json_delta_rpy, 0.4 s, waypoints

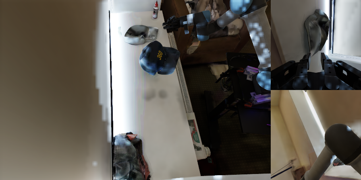R 655 -420 61, 93 -2 -37, 37 -1 93, 24. Camera 800 591 975, 3 -45 -89, -100 -8 0

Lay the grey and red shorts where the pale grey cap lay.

{"arm": {"position": {"x": -9.6, "y": -0.8, "z": 19.6}, "rotation": {"roll": 0.0, "pitch": -0.1, "yaw": 0.0}, "grip": 0.52}}
